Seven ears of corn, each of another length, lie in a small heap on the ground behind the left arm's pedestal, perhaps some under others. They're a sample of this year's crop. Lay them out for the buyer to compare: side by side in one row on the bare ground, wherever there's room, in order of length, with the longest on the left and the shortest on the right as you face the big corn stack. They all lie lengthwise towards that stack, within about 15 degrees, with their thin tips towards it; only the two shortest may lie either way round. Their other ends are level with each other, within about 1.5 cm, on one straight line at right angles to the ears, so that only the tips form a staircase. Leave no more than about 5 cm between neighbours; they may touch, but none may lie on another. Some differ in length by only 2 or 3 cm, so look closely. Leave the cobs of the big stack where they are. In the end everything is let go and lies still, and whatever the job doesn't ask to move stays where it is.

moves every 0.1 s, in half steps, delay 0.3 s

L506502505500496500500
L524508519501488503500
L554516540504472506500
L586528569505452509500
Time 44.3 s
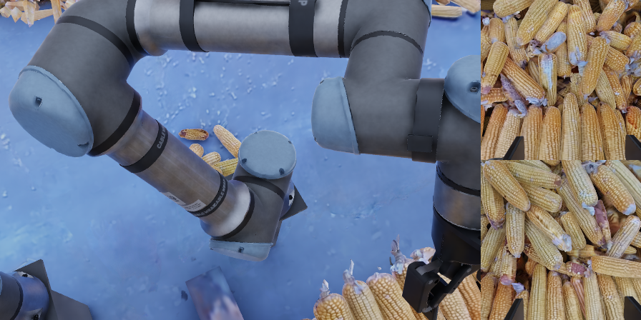C563 R408642195520589458410499456087 L574640275519588456410498457088

L620540606506432514500
L645552645507412517500
L662562687507394521500
L628552657505414516500
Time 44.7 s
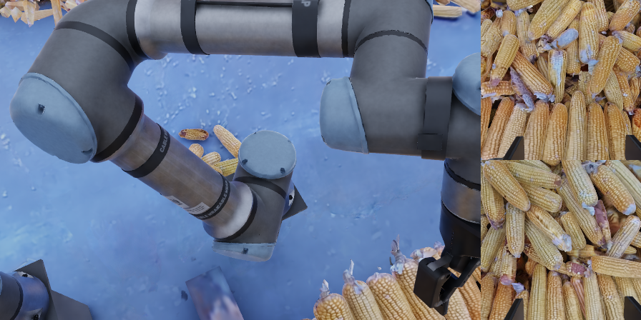C563 R408642195520589458410499456087 L580642280522589460416497445088

L627558690506402519500
L620564726505388521500
L592552688504410515500
L587560730505392518500
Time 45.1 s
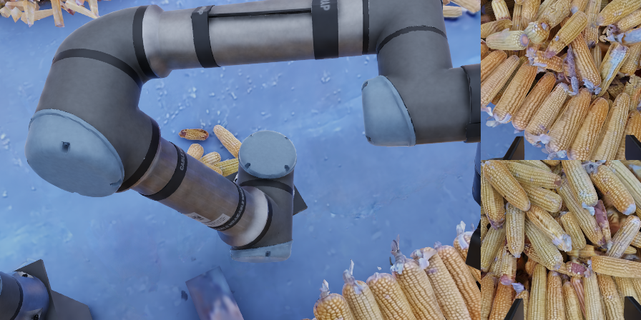C563 R408642195520589458410499456087 L596648297528592472440493420088

L570566769504378520500
L550554723504400515500
L533562764503382517500
L515546697503412513500
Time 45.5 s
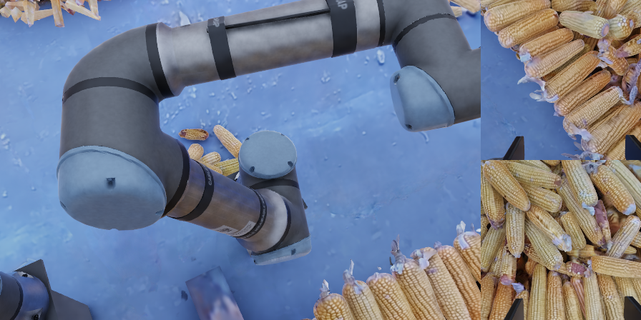C563 R408642195520589458410499456087 L609655321530594486479492403088

L493556740502394514500
L465564775504376515500
L464552727503398513500
L432560756505382513500
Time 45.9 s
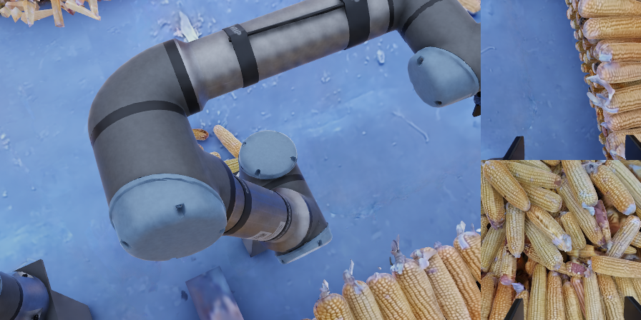C563 R408642195520589458410499456087 L614662350527596500524494403088

L398562766505372513500
L409550712504396511500
L377554723503386513500
L350556718505382513500
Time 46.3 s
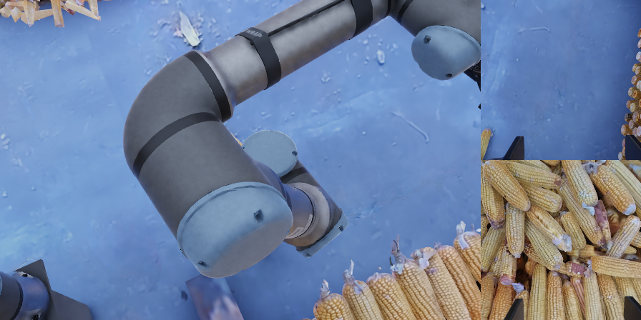C563 R408642195520589458410499456087 L610668380518598512565497424088

L374544670504406511500
L351546667504400511500
L336544656505398512500
L319546650505394512500
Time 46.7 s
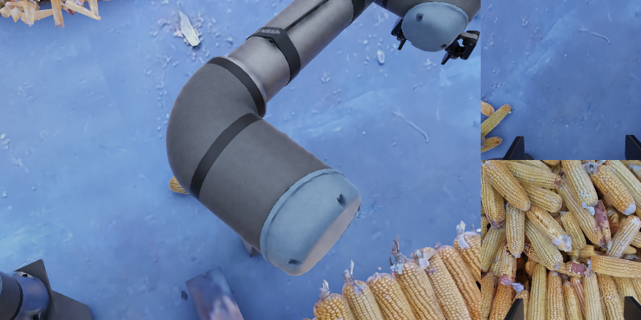C563 R408642195520589458410499456087 L597675407505598520593502463088

L314544633505396512500
L325538610506408510500
L352532583505424509500
L389522557504444506500
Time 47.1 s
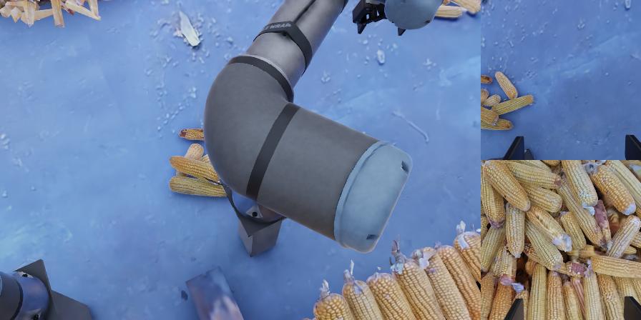C563 R408642195520589458410499456087 L579680427492597521600507504088

L427516535502464505500
L457510519501480503500
L478506509501490503500
L488502505
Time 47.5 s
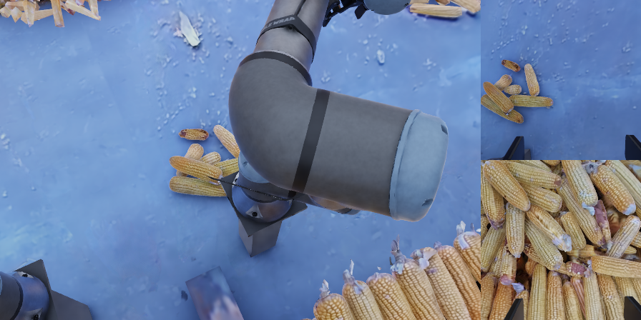C563 R408642195520589458410499456087 L560684438482597519592510537088

L495502502
hold
hold
hold
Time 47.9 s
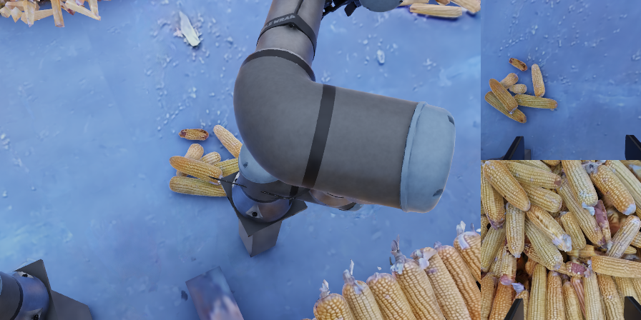C563 R408642195520589458410499456087 L557685440480596518590511543088

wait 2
L498502504501496498500
L491510509501490498500
L481524520502478496500
L468540533501464494500
L451558545502448492500
L435576555503432490500
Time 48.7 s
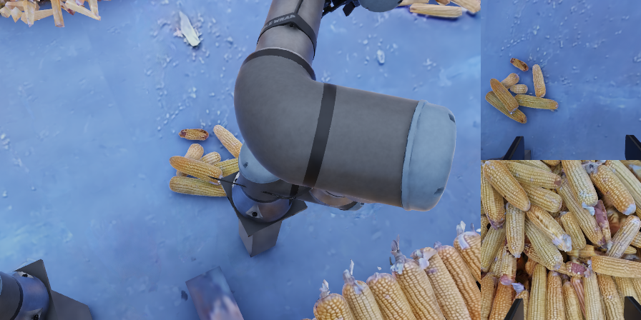C563 R408642195520589458410499456087 L556686440479596518589511545088

L418592562504416488500
L401606565504404487500
L384620563506392487500
L371632559506382487500
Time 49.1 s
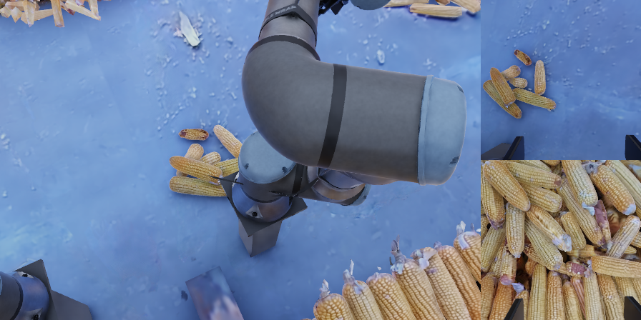C563 R408642195520589458410499456087 L551692445479597514579508561088

L358640548506374487500
L350648538506368487500
L343652525508364488500
L339654510507362490500
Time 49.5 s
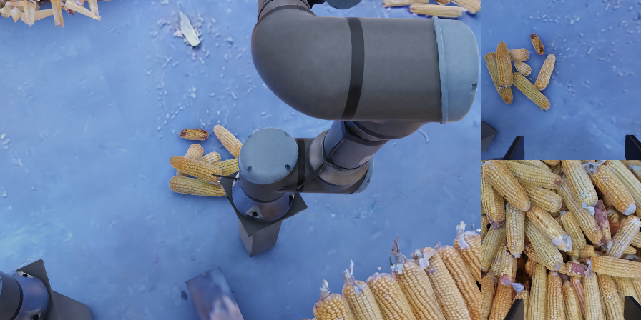C563 R408642195520589458410499456087 L537706453479598507546503589088

L340654495506360492500
L344650481506362492500
L351646467504364493500
L363638457504370493500
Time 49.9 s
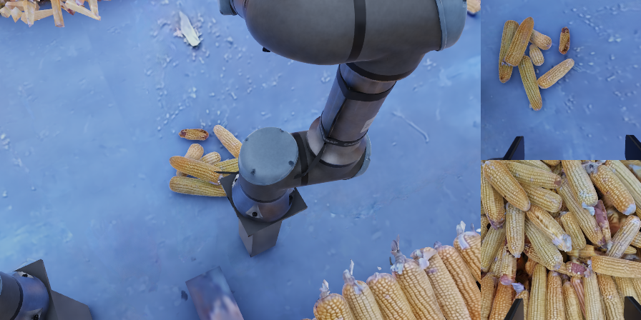C563 R408642195520589458410499456087 L519724457482598499492499600088

L375630450503376495500
L389618445502384496500
L403606443501394498500
L417592446501406498500
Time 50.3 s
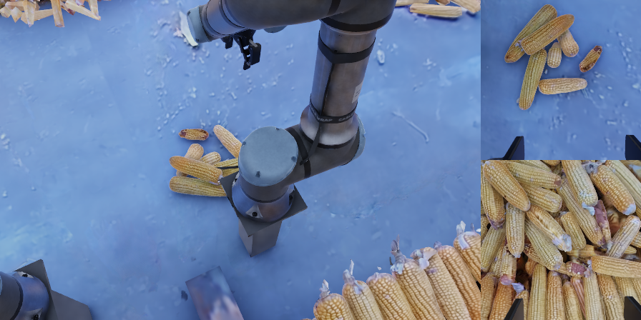C563 R408642195520589458410499456087 L500741454488599492439499579088

L433576451501420498500
L449560459501436498500
L466544470501454498500
L478528480500470500500
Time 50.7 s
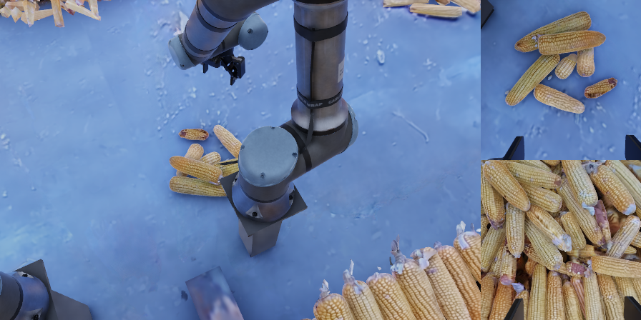C563 R408642195520589458410499456087 L487756446494599488409499540088

L487516489500484500500
L494508495500492500500
L498504499
hold
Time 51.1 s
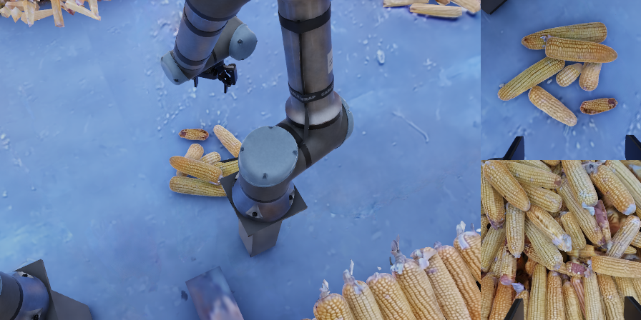C563 R408642195520589458410499456087 L483760443496599487403499524088

hold
hold
L498506504500498500500
L496522512502492501500
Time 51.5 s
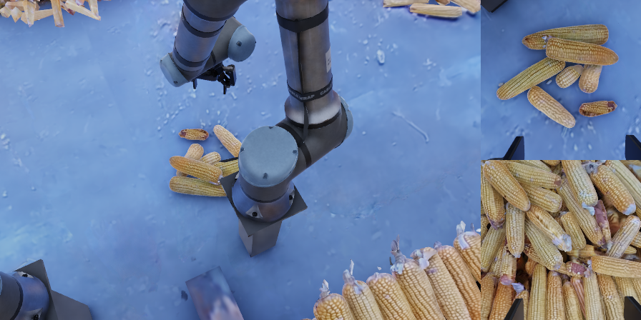C563 R408642195520589458410499456087 L482761443497599487402499522088

L494548522504482502500
L491580536505470503500
L493616546507458504500
L497650552509448504500
L504680551512438504500
L515704543512432504500
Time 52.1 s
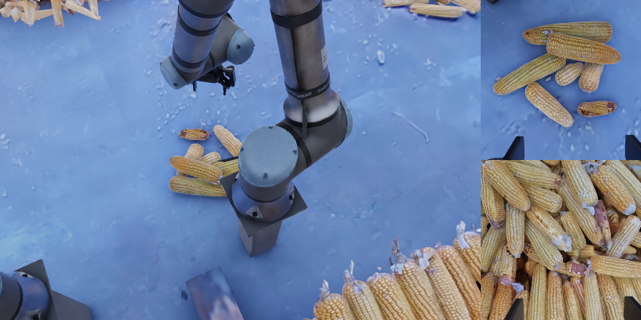C563 R408642195520589458410499456087 L482766445497599488401499515088

L525720530512428504500
L539728515512426504500
L550728498513426502500
L560718483511428501500
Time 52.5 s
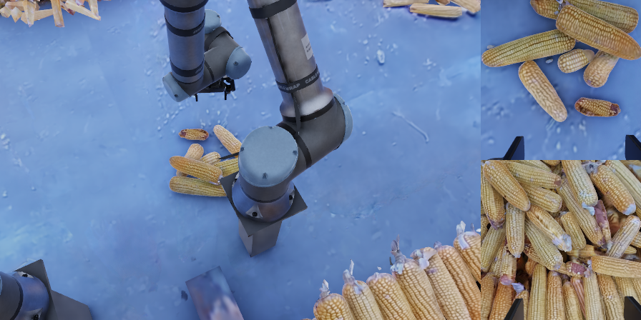C563 R408642195520589458410499456087 L482786450498600492401497490088

L564700469511434501500
L565674463509442500500
L559642462507452499500
L545602468505464498500
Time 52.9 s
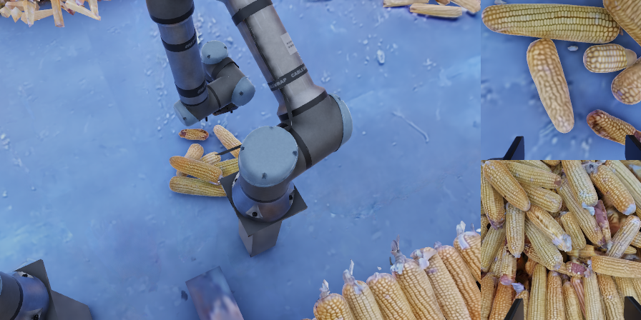C563 R408642195520589458410499456087 L487814451499600496408497460088

L530566479504478500500
L517538488503486499500
L509520495502494501500
L505508498
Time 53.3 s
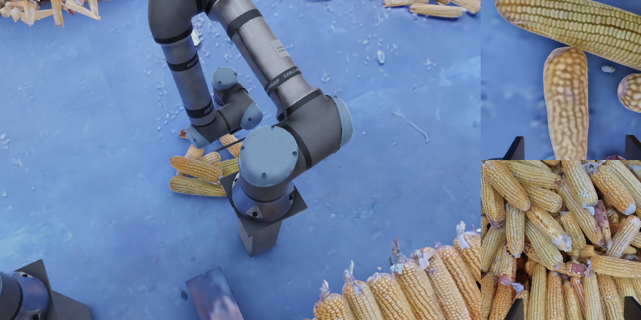C563 R408642195520589458410499456087 L494833446500600499420499440088

L502504501
hold
hold
hold
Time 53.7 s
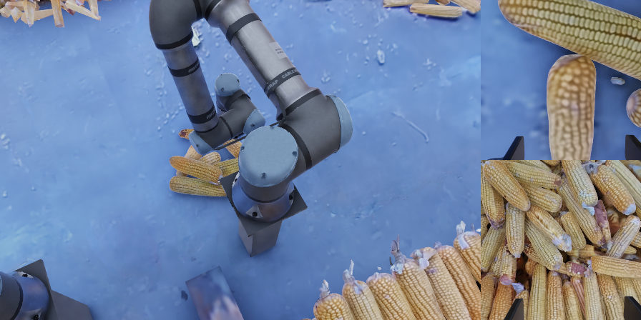C563 R408642195520589458410499456087 L496835446500600500421500438088

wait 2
L500510500500500500483
L501522498500500500483
L503532499500500500483
L503540499
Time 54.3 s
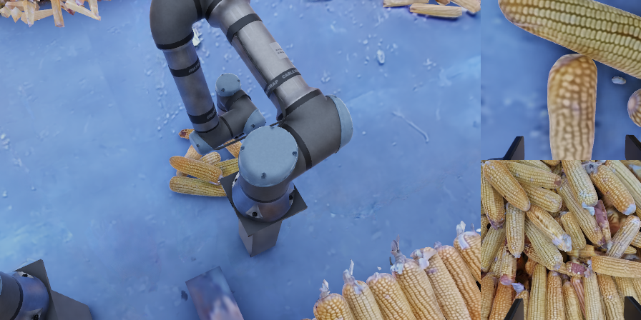C563 R408642195520589458410499456087 L496835446499600500421499438088

L503544499500500500493
L501546498
L501548498
L500548500
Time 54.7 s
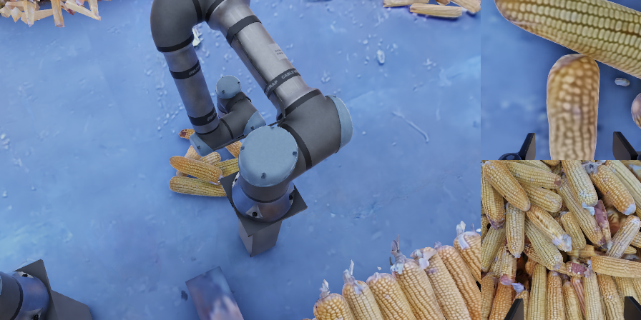C563 R408642195520589458410499456087 L496839446499600500421499438071

L500544500
L500538500
L500532500
L500526500
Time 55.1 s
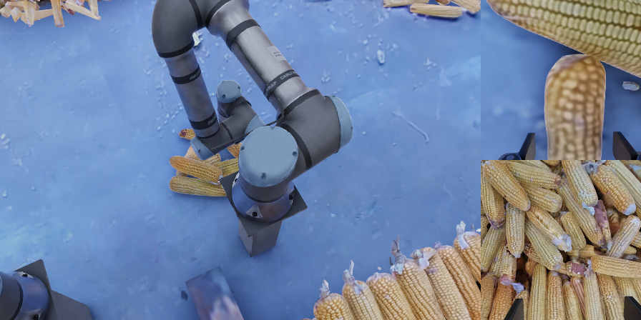C563 R408642195520589458410499456087 L496844446499600500421499438071

L501516498
L501508498
L501502498500500500460
L500498500500500500460
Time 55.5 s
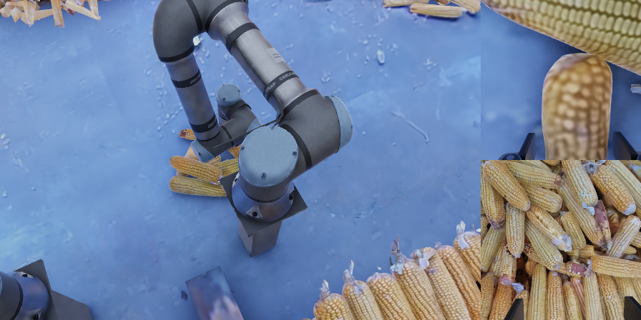C563 R408642195520589458410499456087 L496849446499600500421499438071

L500494500500500500460
L500492500
L500476500500500500460
L500462500501500498460
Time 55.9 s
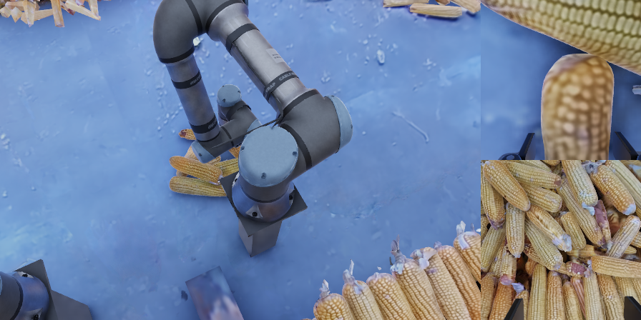C563 R408642195520589458410499456087 L496849446499600500421499438065

L500430500501500498460
L500402500501500498460
L511384523500516500490
L524374547500532500490
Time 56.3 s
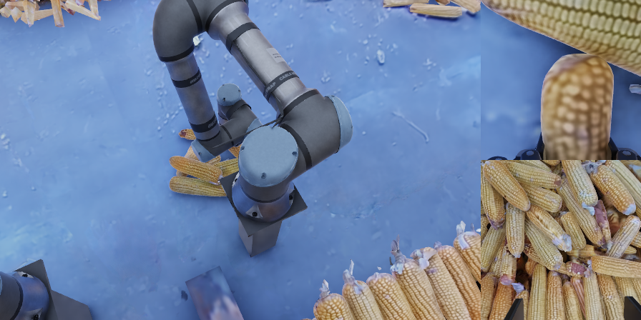C563 R408642195520589458410499456087 L496847446499600500421499438049

L524402545500578500490
L520432537500618500490
L514460522500652500490
L508480511500674500490
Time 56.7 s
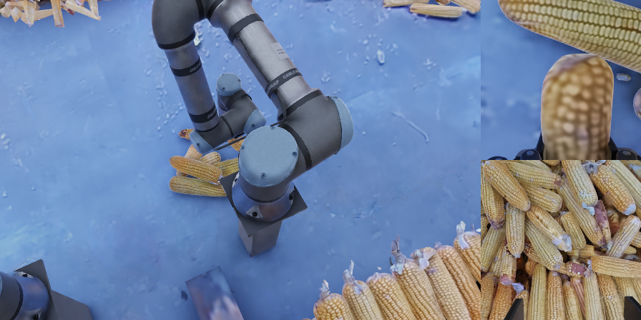C563 R408642195520589458410499456087 L497834448500600500418500443049

L504490504500686500490
L503494504500692500490
L502496501500652500490
L500496500500612500490
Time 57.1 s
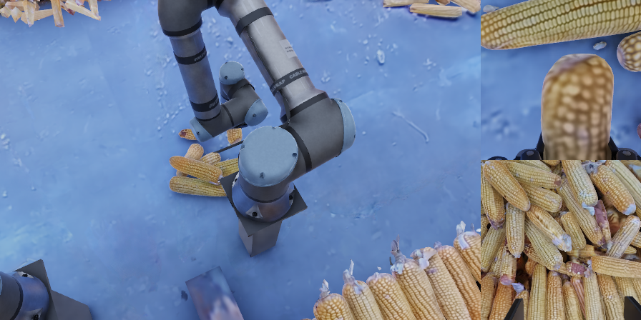C563 R408642195520589458410499456087 L499828452499600500400499504049

L500496500500572500490
L500498500500540500490
L500498500500518500490
L500498500500508500490
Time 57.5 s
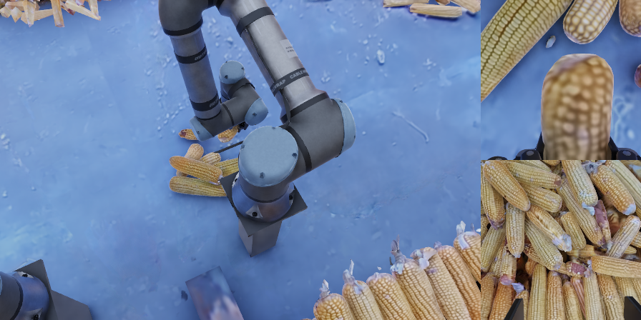C563 R408642195520589458410499456087 L499828452500600500416499555049

hold
hold
L501500503500502500490
L506504510500510500490
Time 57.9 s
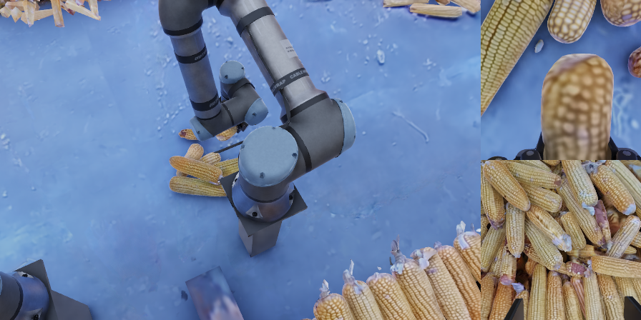C563 R408642195520589458410499456087 L499828452500600500424499565049

L511508523500522500490
L520516541500538500490
L527522558500554500490
L540528573500568500490
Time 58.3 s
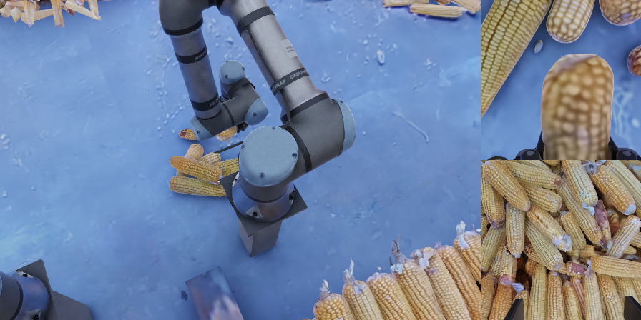C563 R408642195520589458410499456087 L499828452500600500425500566049

L551532587500582500490
L563534598500596500490
L576534609500606500490
L588534615500614500490
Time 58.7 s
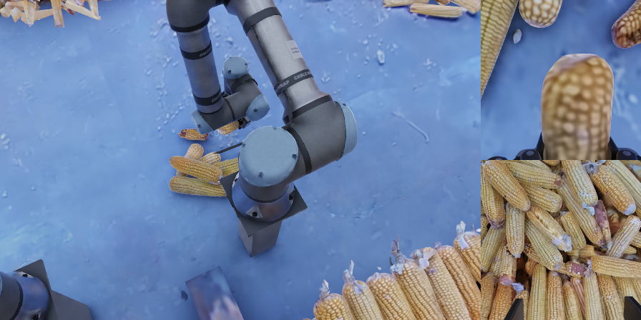C563 R408642195520589458410499456087 L502830458500600500440499580049

L601532621500620500490
L612530622500624500490
L623526621500626500490
L632520616500626500490
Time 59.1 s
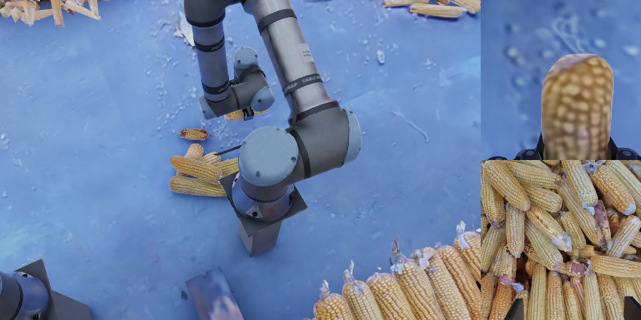C563 R408642195520589458410499456087 L510834471500600501479499598049

L637516610500622500490
L639512602500618500490
L637508592500610500490
L632504581500602500490
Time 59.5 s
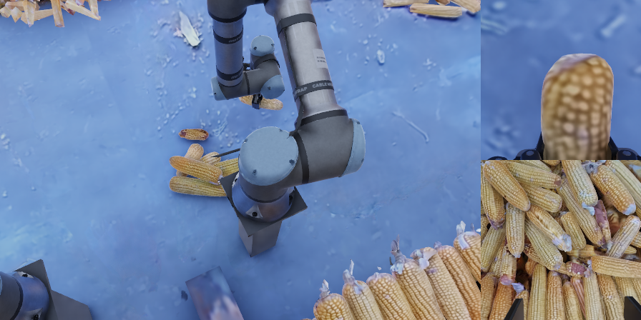C563 R408642195520589458410499456087 L524837486500600501531499595049

L622502569500590500490
L609500556500578500490
L590500544500562500490
L567502531500546500490
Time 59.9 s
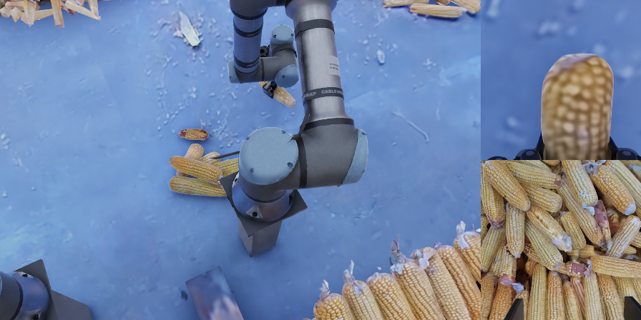C563 R408642195520589458410499456087 L540837497500600501571499570049

L544502519499528502490
L526504511499516502490
L513504504499508502490
L505504503
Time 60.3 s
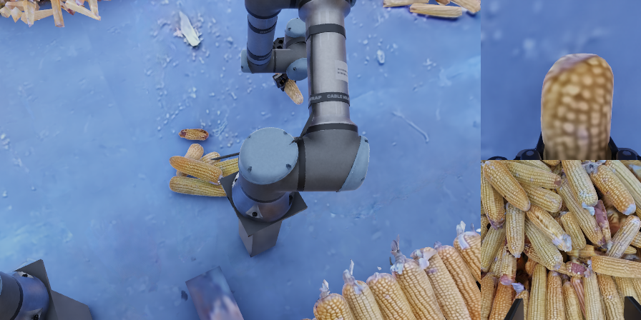C563 R408642195520589458410499456087 L552837503501600501588499547049

L502504501
hold
hold
hold
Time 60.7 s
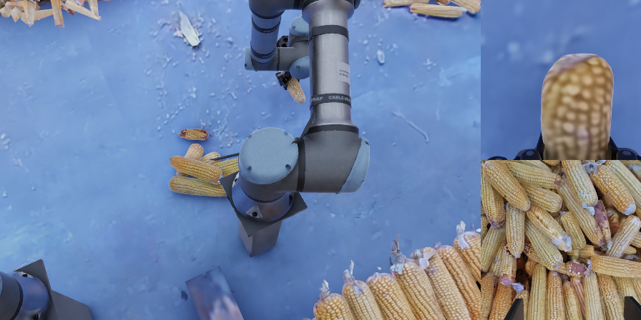C563 R408642195520589458410499456087 L554837504500600500591500542049

hold
hold
hold
hold
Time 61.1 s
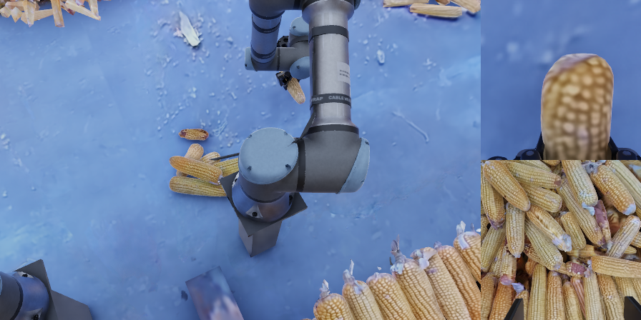C563 R408642195520589458410499456087 L554838504500600500591500542049

L500508500
L500516500501498498490
L500524500
L502530501
L499534502
L499534502
L499536502
L499536502
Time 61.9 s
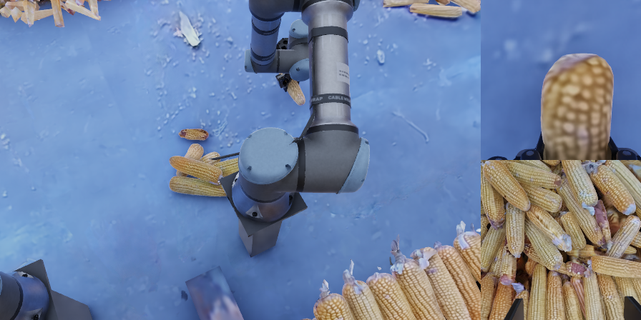C563 R408642195520589458410499456087 L554840504500600500590500543049

L499534502
L499532502
L499526502
L499520502
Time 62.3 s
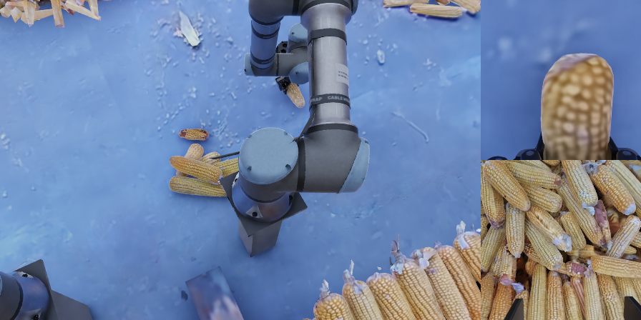C563 R408642195520589458410499456087 L554845504500600500590499543049

L500514500500500500514
L500510500500500500514
L500486500500500500514
L499462502500500500514
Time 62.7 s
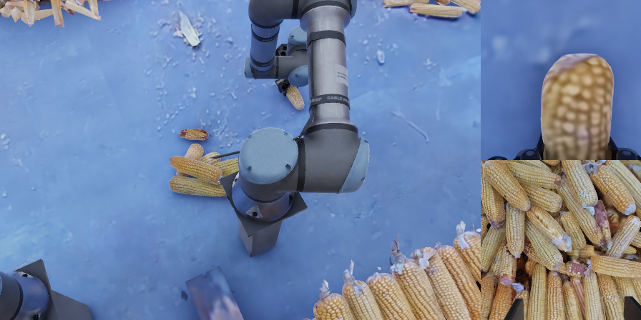C563 R408642195520589458410499456087 L554848504500600500590499543049

L499434502500500500514
L499408502
L473392496500490500495
L446382491500480500495
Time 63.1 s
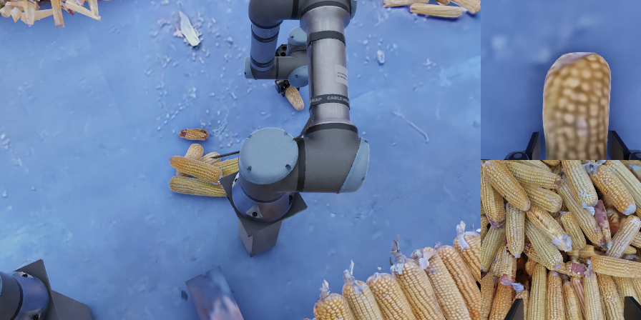C563 R408642195520589458410499456087 L554847504500600500590500543063

L446406491500480500495
L457434492500484500490
L473462496500490500500
L486480497
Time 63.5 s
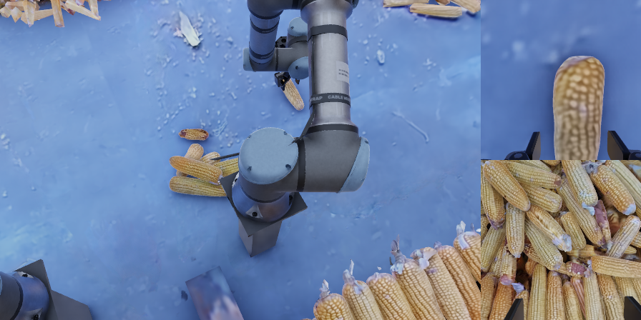C563 R408642195520589458410499456087 L552836504500600500589500546061

L492488498
L496494500500500500504
L500498500500500500505
L502500501500502500505
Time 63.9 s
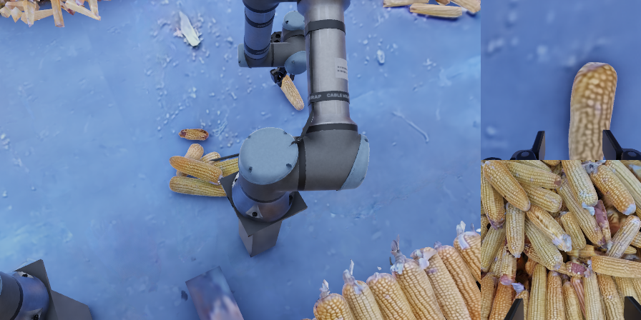C563 R408642195520589458410499456087 L548829503500600500586500551053

L502502501500502500505
L502504501
L502504501
hold
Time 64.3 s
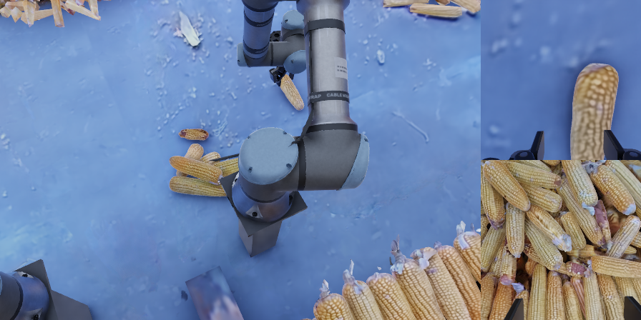C563 R408642195520589458410499456087 L547829503500600500586500551057

hold
L503504499
hold
hold
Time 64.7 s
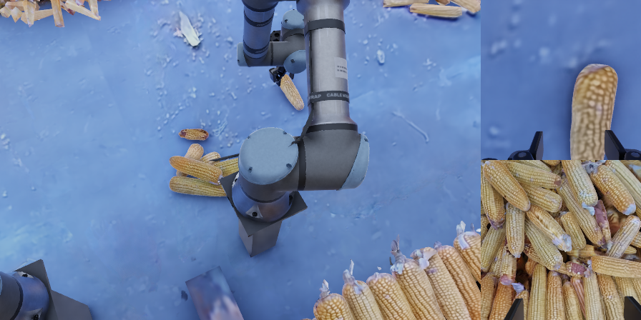C563 R408642195520589458410499456087 L547829503500600500586499551058

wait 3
L481500497500496500500
L431506491500484500500
L358514477500466500500
L276522452500446500500
L302520454500452500500
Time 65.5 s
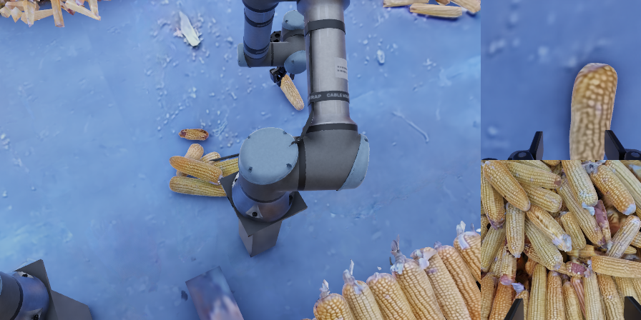C563 R408642195520589458410499456087 L547829503500600500586499551058

L256524424498438499500
L224526391498426499500
L273520404498438499500
L248520369500426500500
